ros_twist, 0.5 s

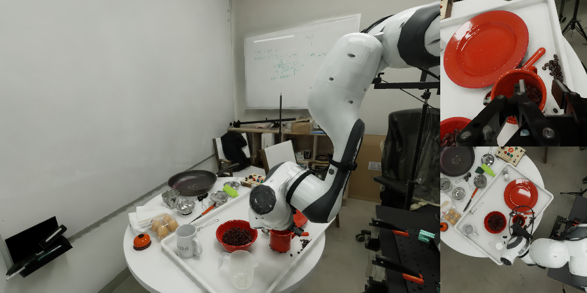R 469 27 117, -3 -73 -68, -92 28 -26, 40. Camera 316 720 617, 50 -82 -27, -86 -51 -5

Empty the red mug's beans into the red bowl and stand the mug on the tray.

twist: {linear: {x: -0.002, y: -0.008, z: -0.059}, angular: {x: 0.00, y: 0.00, z: -0.01}}
gripper: {position: 0.040}
